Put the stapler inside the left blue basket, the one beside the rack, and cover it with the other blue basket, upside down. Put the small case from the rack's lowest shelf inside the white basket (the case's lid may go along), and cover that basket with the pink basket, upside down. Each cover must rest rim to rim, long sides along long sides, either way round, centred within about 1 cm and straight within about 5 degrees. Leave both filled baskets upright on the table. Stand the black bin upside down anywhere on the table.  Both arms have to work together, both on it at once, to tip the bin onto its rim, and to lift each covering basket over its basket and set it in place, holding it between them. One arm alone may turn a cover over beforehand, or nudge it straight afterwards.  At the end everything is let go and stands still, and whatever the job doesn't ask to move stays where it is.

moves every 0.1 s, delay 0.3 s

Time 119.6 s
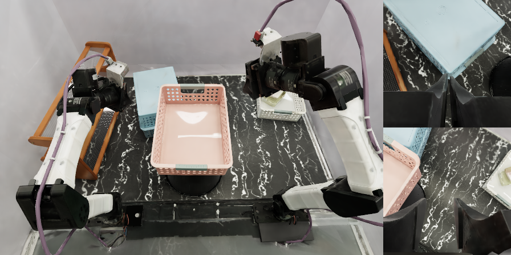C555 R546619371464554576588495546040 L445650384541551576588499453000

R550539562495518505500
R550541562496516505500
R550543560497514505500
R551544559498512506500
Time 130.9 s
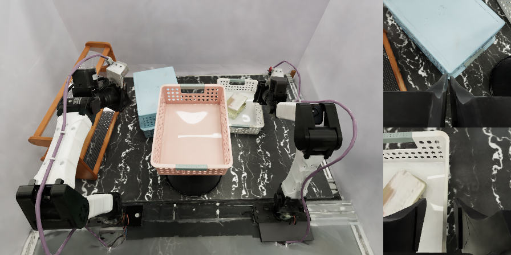C555 R580695430500547589599511494040 L445650384541551576588499453000

R502504496497500499500
R502504496497500499500
R501502497
hold
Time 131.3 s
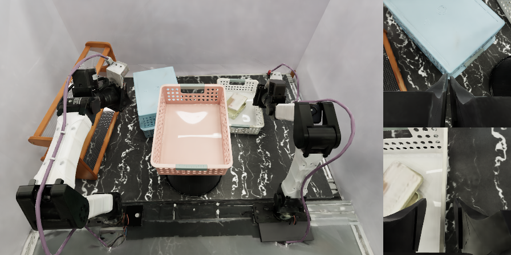C555 R580699429500550587599511493040 L445650384541551576588499453000

R500498500
R500497501
R500496502
R500496502
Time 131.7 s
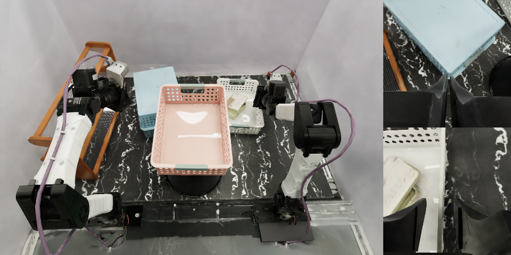C555 R581701427501552585599510493040 L445650384541551576588499453000

R500496502
R500496502
R500496502
R500496502
R500496502
R500496502
R500496502
R500496502
R500496502
R500497502
R500496502
R500497502
R500497502
R500497502
R500497502
R500497502
R500497502
R500484501 L503499494495498493500
R500472501 L506498487490496486500
R500458500 L511496477480492475500
R499450497 L514493470473489466500
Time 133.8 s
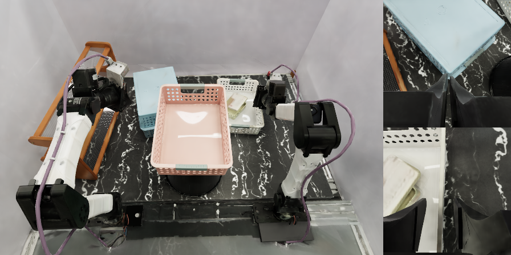C555 R581700428501552585599510493040 L445650384541551576588499453000

R487453479494499510489 L518488465467486461500
R475464460487498520489 L522484463464484459500
R463475438478498532485 L524484462460483459500
R455479426473498540492 L524486461457482459500
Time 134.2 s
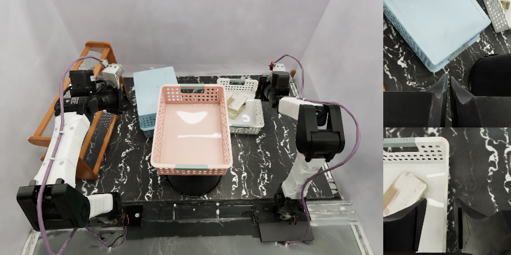C555 R581686430501548588599510494038 L447652378546555569589473462000

R452481420469501546487 L522487462454481461500
R451482416466503548492 L521486462453480462500
R452483413461505550488 L520484463452480464500
R452483412458506550493 L519483464452479466500
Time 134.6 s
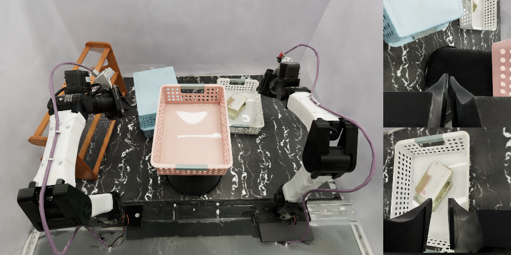C555 R573671417487554583594533493021 L453650369557558558574434493000

R452482412454507550487 L518483465451479467500
R452482412451508549493 L518482465450479468500
R452482412447508546500 L517482466448479469500
R453481413445508544500 L517483465447480470500
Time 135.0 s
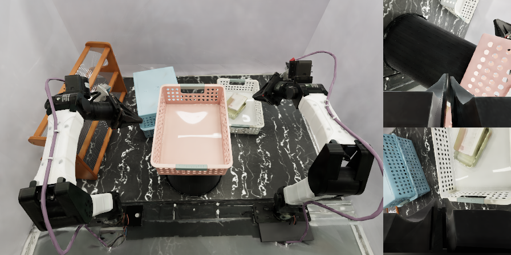C555 R561660396464564568572566476005 L458648360567560544546420538000

R454480415442507541500 L518485466446481471500
R455478416440506539500 L519486467446482472500
R455477418439504535500 L520487471453486477500
R457475421439503533500 L521487475461490482500
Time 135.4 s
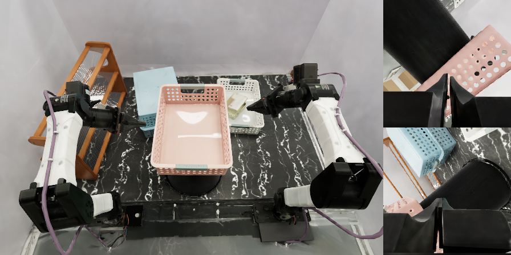C555 R550652374443568546540572444000 L462645352575557532515438577000

R462479435446502526500 L516489482473495487500
R467483447453501520500 L511492488482497491500
R478492465464501513500 L505494493488498494500
R487500479472501509500 L504496494492499495500
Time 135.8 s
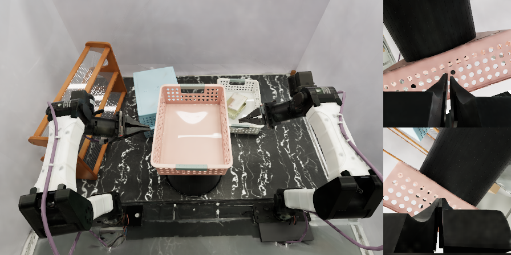C555 R539644354424563518520549415000 L467643345582552521495470595000

R494505487479501506500 L504496493493500496500
R496507489482500504500 L504496493494500496500
R496508489484499504500 L503497494495500497500
R497508489485499503500 L502498496497500498500
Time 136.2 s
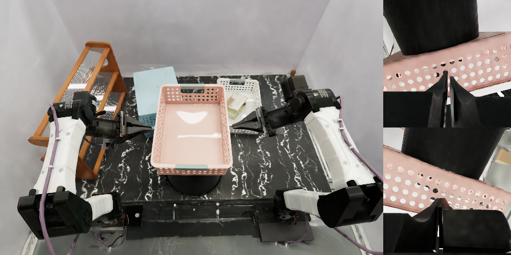C555 R533639346418557506515531406000 L468642345584551519491478597000

R497507491486499503500 L501499497
R498504494490499502500
R499502497494499501500
R499502499
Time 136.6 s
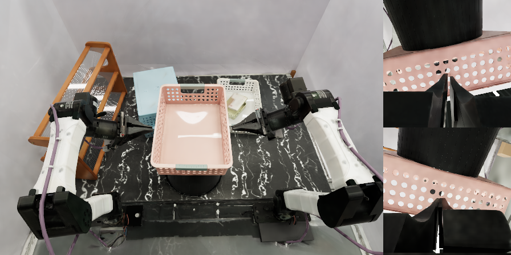C555 R532640344417555502514524404000 L469641344585549517490483598000

hold
hold
hold
hold
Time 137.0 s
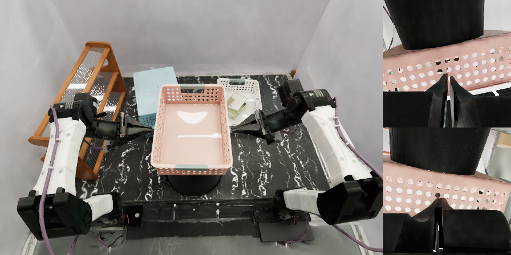C555 R532641343416554497514517402000 L469641343586549517490483598000

R496500500 L504501501
R492500500 L509502501
R487501500 L513502501
R486500502503502499500 L514501503
R486494503505501502500 L513496503501500498500
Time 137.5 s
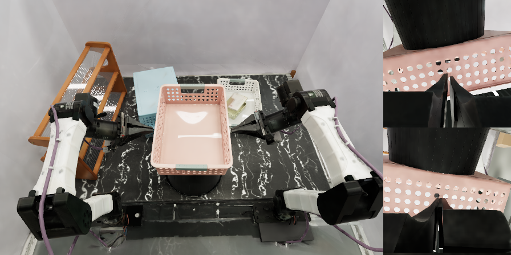C555 R531641343416554496515516402000 L470641343586549516491484598000

R486490504506500504500 L512493502501501496500
R492478509508501507500 L510480507503503495500
R494465510511501510500 L512467508506506493500
R500447519521501513500 L518449518517510493500
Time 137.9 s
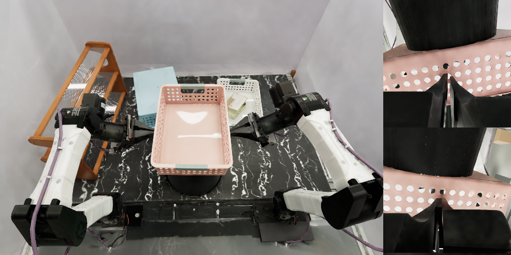C555 R527641341416554494516514402000 L474641341587548514493484599000

R504429528531503515500 L523434526528514493500
R508419535542502515500 L528430533537516493500
R509420536549499514500 L529432537543517494500
R509426534553496510500 L530437536548517494500
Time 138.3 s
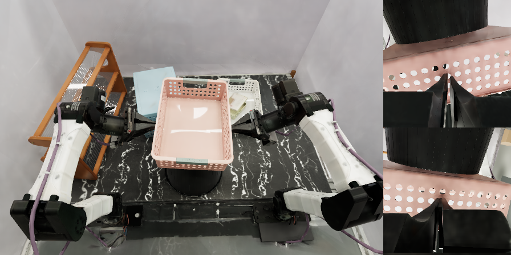C555 R528638345415553501510517402000 L476635346587547516493480598000

R509430531557493507500 L531440534552517495500
R508435528559491503500 L531447532554517497500
R507438524561490500500 L531451531555516498500
R506443521561488497500 L531458531556515500500
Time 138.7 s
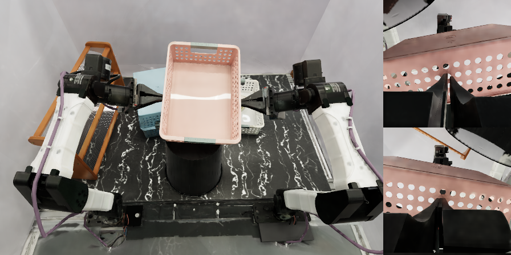C555 R534622358414544526499549413000 L482619360589541520503450587000

R505447518562487494500 L531464530556514501500
R505451516562486491500 L533469530557512502500
R504455514562486489500 L533474531558511502500
R504460512562485487500 L534479532558510503500
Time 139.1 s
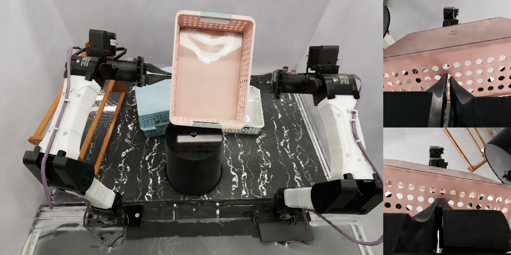C555 R540613370416533543501581441000 L488608371592531524512419558000

R503463511562484485500 L535481533559509504500
R503468510562484483500 L537485534560508504500
R502472510561483482500 L538488534560507505500
R502476509561483480500 L539493533560507505500
